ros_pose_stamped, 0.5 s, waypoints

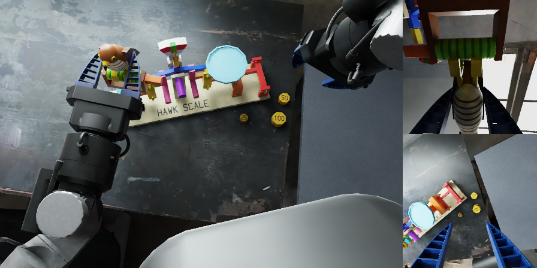R 385 -254 194, 23 11 -97, -64 -73 -23, 57. L 477 69 237, 92 -40 -1, 40 92 2, 46. Camera 126 7 869, 28 -7 -96, -23 -97 0
right_pose: {position: {x: 0.3847, y: -0.2540, z: 0.1940}, orientation: {x: -0.927, y: 0.352, z: -0.090, w: 0.092}}
right_gripper: {position: 0.0573}
left_pose: {position: {x: 0.4767, y: 0.0694, z: 0.2366}, orientation: {x: 0.152, y: 0.695, z: -0.138, w: 0.689}}
left_gripper: {position: 0.0460}

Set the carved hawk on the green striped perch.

right_pose: {position: {x: 0.3844, y: -0.2541, z: 0.1939}, orientation: {x: -0.927, y: 0.353, z: -0.090, w: 0.092}}
right_gripper: {position: 0.0581}
left_pose: {position: {x: 0.4768, y: 0.0700, z: 0.2269}, orientation: {x: 0.151, y: 0.695, z: -0.138, w: 0.689}}
left_gripper: {position: 0.0000}
